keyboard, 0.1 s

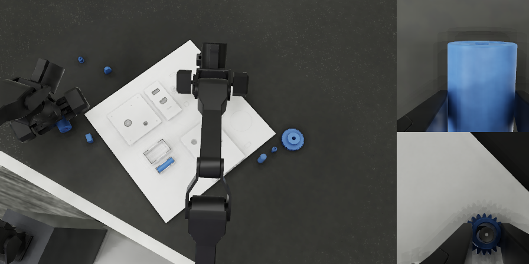R 34 864 417, 3 85 53, 100 0 -5, 11. L -382 858 296, -9 99 15, 85 0 52, 30. Camera 897, -1 96 29, 100 1 0

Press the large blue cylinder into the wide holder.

R> x6 L> r2 x6
